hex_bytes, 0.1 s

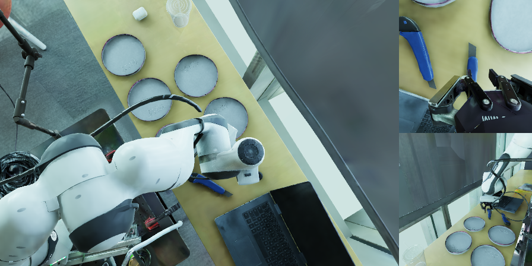R 140 1137 60, 2 100 0, 58 -1 82, 44. Camera 1185, 0 99 14, 100 0 0

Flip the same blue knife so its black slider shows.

8077FC7FC7FE709800700
